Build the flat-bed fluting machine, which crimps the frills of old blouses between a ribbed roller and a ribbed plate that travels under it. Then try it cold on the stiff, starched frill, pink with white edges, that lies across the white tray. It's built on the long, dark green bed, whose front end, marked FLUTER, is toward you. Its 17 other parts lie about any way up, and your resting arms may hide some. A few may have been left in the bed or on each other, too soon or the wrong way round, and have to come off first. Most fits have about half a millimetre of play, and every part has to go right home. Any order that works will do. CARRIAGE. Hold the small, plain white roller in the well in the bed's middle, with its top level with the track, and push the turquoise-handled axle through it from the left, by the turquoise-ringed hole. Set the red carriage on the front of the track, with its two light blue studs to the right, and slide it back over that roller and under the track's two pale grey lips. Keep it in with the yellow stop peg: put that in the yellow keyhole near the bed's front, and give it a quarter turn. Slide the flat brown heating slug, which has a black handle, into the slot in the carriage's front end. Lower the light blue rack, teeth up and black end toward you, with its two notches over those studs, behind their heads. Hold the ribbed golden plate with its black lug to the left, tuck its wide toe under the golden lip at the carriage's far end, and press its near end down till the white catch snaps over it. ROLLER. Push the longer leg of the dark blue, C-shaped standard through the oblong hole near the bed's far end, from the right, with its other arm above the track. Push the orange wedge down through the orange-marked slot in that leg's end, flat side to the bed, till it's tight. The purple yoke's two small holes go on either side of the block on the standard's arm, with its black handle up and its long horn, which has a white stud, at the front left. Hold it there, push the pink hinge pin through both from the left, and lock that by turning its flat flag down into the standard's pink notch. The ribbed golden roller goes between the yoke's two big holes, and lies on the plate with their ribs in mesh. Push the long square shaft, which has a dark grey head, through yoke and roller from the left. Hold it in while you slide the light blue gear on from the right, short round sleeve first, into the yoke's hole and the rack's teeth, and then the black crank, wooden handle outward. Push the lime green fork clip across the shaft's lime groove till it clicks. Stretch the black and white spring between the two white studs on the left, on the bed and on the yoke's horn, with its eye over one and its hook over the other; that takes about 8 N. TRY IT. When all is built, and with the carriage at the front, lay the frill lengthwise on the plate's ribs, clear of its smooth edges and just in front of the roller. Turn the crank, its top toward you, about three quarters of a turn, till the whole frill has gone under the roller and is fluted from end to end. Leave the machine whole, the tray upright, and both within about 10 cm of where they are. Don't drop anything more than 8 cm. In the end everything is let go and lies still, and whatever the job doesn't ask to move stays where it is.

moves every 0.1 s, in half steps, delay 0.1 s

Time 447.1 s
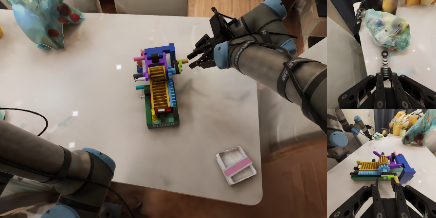C562 R511652380419558493491499600040 L316683319451582529550500586018

L498468500
L500478500
L500490500
hold
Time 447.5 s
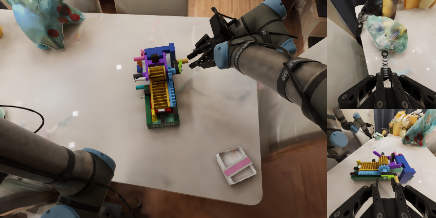C562 R511652380419558493491499600040 L316678319451582529550500586018

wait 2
L500500500
L506494506502500496490
L513488513502502490490
L523478519505504486490
L533470523505504482490
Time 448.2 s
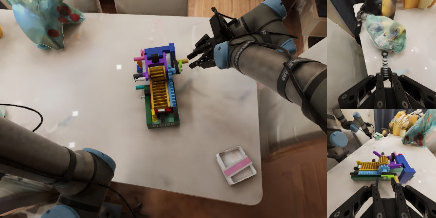C562 R511652380419558493491499600040 L318677320454583530551497586018

L543462526507504480490
L551454528507504476490
L559450527507504476490
L567444525507504474490
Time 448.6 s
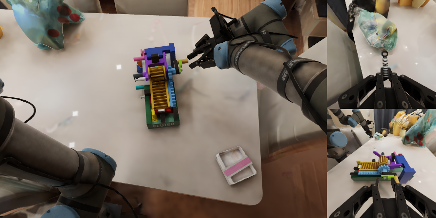C562 R511652380419558493491499600040 L326670325466588534552487585018

L573444523507502474490
L575442519507502474490
L575444517505502476490
L572448511505502478490
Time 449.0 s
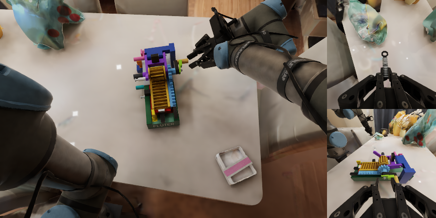C562 R511652380419558493491499600040 L339660328481590538550475583018

L562456509505502482490
L548466506505500486490
L530478505502500492490
L514488503
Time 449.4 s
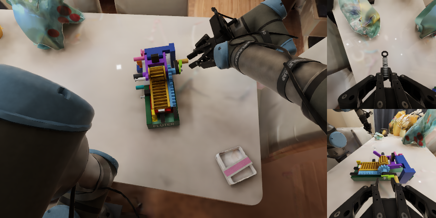C562 R511652380419558493491499600040 L349653330491591541548468582018

L504496500
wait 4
L512504511500500496490
L546518540503500480490
L599534578504500458490
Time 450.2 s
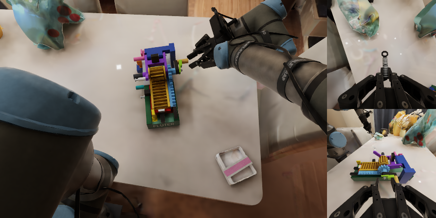C562 R511652380419558493491499600040 L352653331494591541547466582018

L655546607503500434490
L703550619496498418490
L741548613484494407490
L766542598468492402490
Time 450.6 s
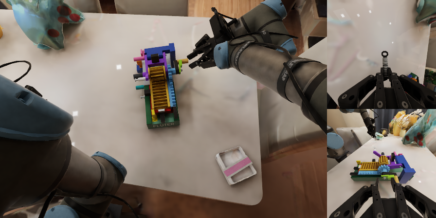C562 R511652380419558493491499600040 L380660349530586541529451582018

L773532574454490404490
L762524552444492411490
L739516531437492425490
L702512515439494439490
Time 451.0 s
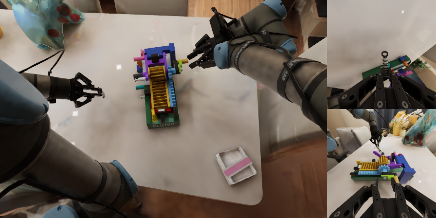C562 R511652380419558493491499600040 L428666362573564523498469595018

L656508503448496456490
L596506498465498474490
L544502498484500489490
L510502500
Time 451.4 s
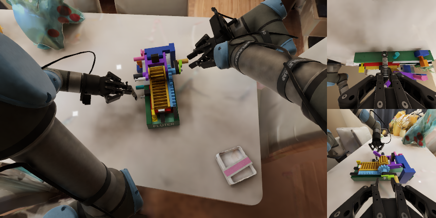C562 R511652380419558493491499600040 L454667363587548508492499600018

hold
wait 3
L504502500
L510502500
L512504501
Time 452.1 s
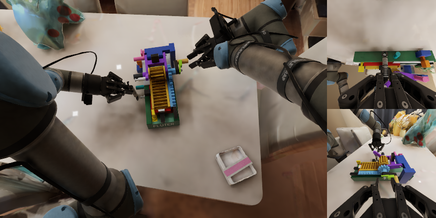C562 R511652380419558493491499600040 L455667363588547508492499600018

L512504501
L510502500
L510502500
L508502498
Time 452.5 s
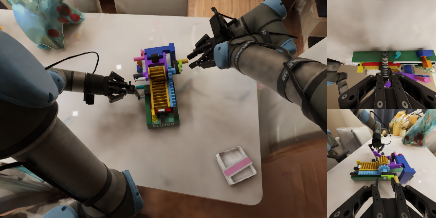C562 R511652380419558493491499600040 L456668364588547508492499600018

L508502500
L508500498
L508500500
L508500498
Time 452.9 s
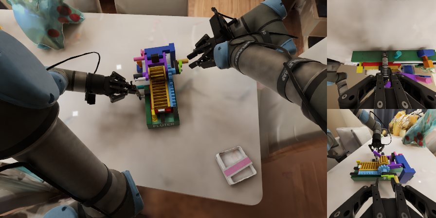C562 R511652380419558493491499600040 L457668364588547508492500600018

L508500500
L506500498
L506500500
L506500498
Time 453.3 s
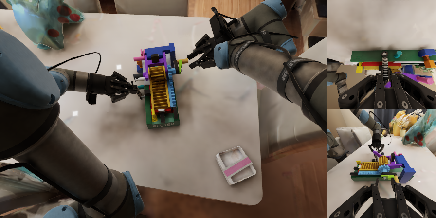C562 R511652380419558493491499600040 L458668364588547508492500600018

L508500500
L506500498
L508500500
L506500498
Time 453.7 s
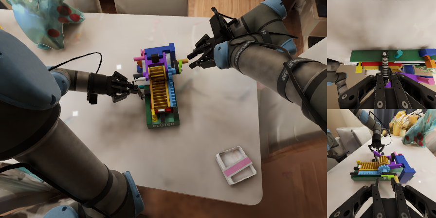C562 R511652380419558493491499600040 L459668364588547508492500600018

L506500500
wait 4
L500494498
L500488498
L498482498
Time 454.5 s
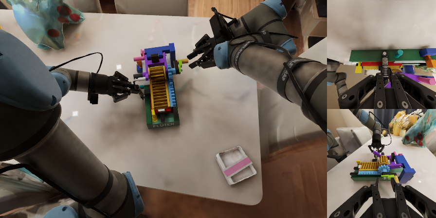C562 R511652380419558493491499600040 L460668364588547508492500600018

L496482502
L496482502
L496482502
L496482502
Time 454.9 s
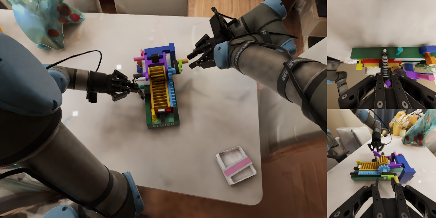C562 R511652380419558493491499600040 L460665364588547507492500600018

L496482502
L498484502500500504490
L500484502500500506490
L504488502500500510490
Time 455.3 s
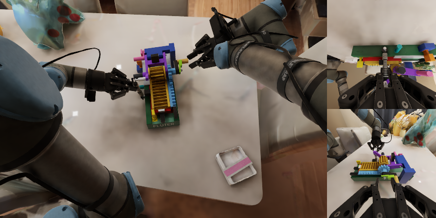C562 R511652380419558493491499600040 L460662363588548507492500600018

L506494502500500510490
L508498502500500510490
L506498500500500508490
L504498500
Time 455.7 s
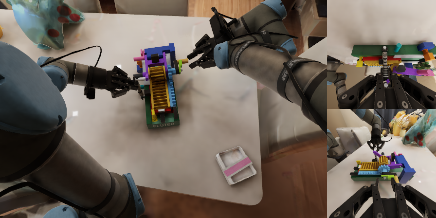C562 R511652380419558493491499600040 L461661364585553507492500600018

L504498500500500504490
L504500500500500506490
L506500500500500508490
L506502500500500508490
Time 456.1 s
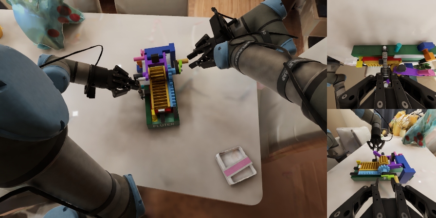C562 R511652380419558493491499600040 L461661364582556507492500600018

hold
L502502500
L500502500
L500504500
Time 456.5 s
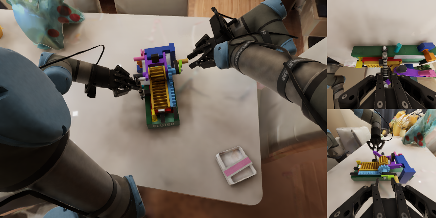C562 R511652380419558493491499600040 L462662364581558507492500600018

L500506500
L500506500
L500506500
hold
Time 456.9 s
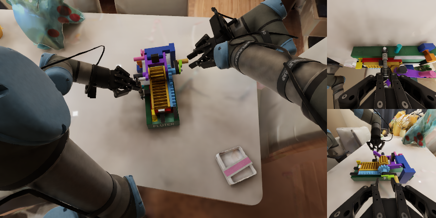C562 R511652380419558493491499600040 L462662364581558507492500600018

hold
hold
hold
L500500500500500500522
L500500500500500500522
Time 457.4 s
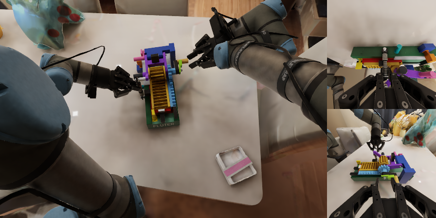C562 R511652380419558493491499600040 L462663364581558507492500600018

L500500500500500500522
L498500500500500500514
L490492500
L480486499
